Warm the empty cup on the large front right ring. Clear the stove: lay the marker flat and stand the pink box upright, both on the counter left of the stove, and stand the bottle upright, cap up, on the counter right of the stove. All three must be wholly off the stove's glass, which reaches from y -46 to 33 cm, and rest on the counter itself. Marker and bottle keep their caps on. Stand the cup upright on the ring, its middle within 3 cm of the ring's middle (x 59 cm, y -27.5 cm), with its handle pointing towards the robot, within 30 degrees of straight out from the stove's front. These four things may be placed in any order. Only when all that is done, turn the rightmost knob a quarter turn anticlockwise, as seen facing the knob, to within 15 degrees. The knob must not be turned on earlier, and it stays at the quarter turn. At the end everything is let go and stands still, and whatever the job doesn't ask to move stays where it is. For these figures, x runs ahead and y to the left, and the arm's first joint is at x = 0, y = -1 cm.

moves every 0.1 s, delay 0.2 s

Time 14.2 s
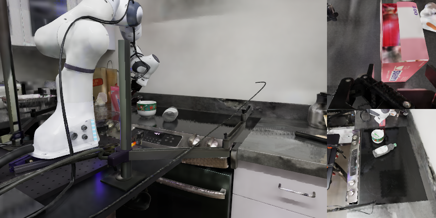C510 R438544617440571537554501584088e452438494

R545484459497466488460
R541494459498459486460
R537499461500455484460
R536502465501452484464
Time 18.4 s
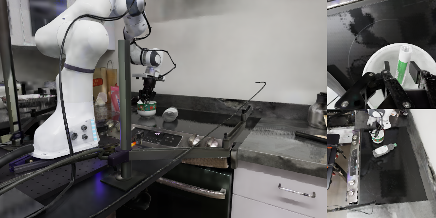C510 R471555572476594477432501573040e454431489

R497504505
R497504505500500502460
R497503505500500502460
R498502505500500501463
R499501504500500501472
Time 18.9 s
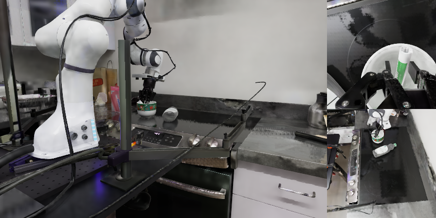C510 R471556572476594476432501573033e454432489

R500499503500501501482
R500499501500501501482
R500499500499501501482
hold
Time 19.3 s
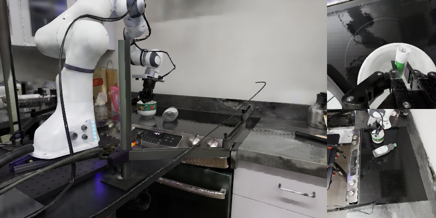C510 R471556573476594477432500573018e454433490

hold
hold
hold
hold
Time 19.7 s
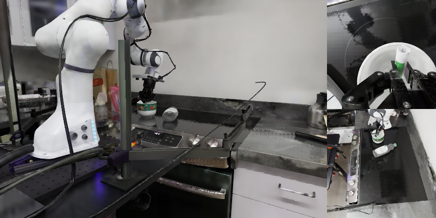C510 R471556573475594476432500573018e455433490

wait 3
R498490499
R498481499
R494460497502500498490
R490440494504499496490
R480430492511498489490
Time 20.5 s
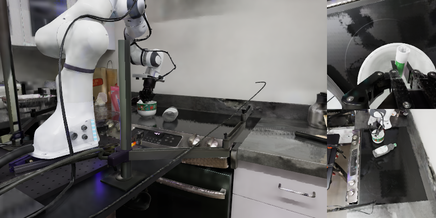C510 R471555574475594476432500573018e454432489

R470429488516497482490
R455446488520495476490
R444465487522493474490
R434493489521491476490
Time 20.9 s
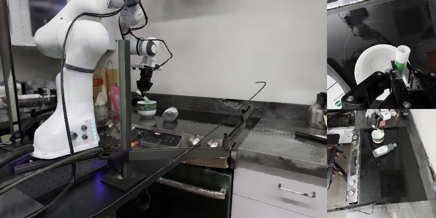C510 R468541577479597484431497572018e451423484

R431515491520490478490
R434535494518490482490
R438545499518491484490
R444550505517491487490
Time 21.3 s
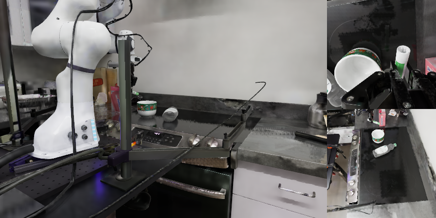C510 R449534580502600504425499566018e438410474

R447551512516491488490
R453550517514491491490
R458547521513492492490
R470541520510493494490
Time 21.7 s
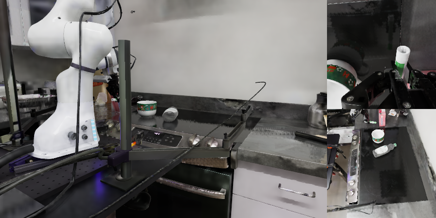C510 R429551581517596522419501559018e427414479

R480537519508495495490
R489529515506496497490
R494522511505497498490
R496515508504497499490
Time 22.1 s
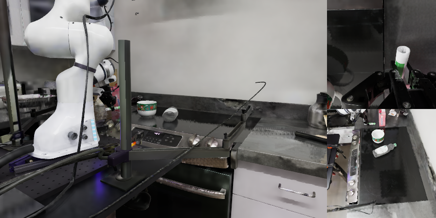C510 R420564585521593530417501556018e417423487

R497511506503497499490
R496505504503497499490
R495501503503497500490
R494498502503497500490
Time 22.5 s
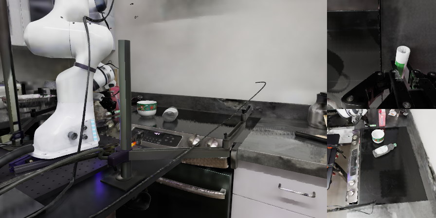C510 R420571587522593531417501555018e414428491

R494496501503497500490
R495496501503497500490
R495496500503497500490
R496497499
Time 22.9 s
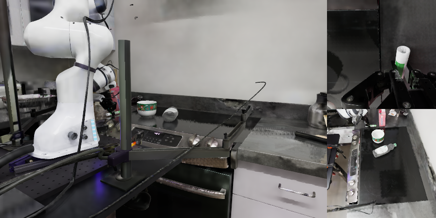C510 R420571587522592532416501555018e414429491

R497499497
R498500496
R500500496
R501500497
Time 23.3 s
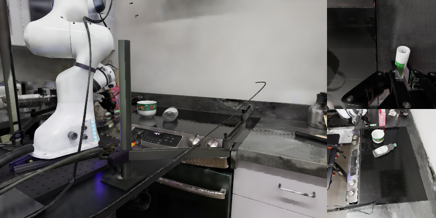C510 R418571588521591534415500553018e412429491

R501499498
R501498499
R500498500
R500498500
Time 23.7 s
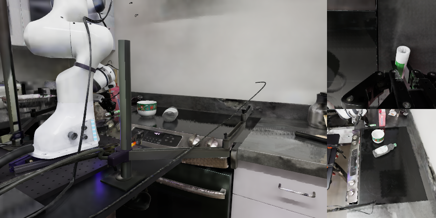C510 R419571587521592534415500553018e412429491

R500498500
R500498500
R500498500
R500498500
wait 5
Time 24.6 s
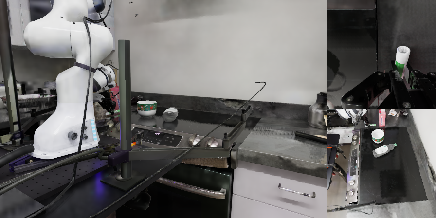C510 R418570588521591535415499553018e412429491

hold
R500500499499500499522
R500500499499500499522
R500500499499500499522
R500500499499500500514
R500500499499500500505
